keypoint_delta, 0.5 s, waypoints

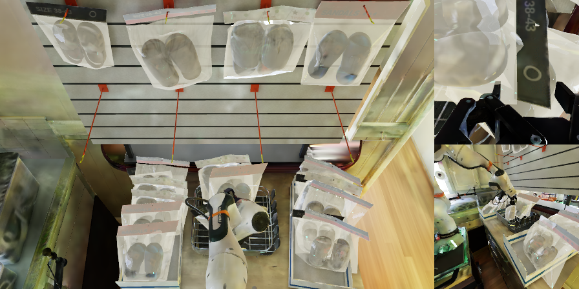R 62 1277 641, -26 76 60, -46 -64 61, 68. Camera 1504, 0 80 59, 100 0 0

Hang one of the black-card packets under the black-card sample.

R498501501498496505503501499
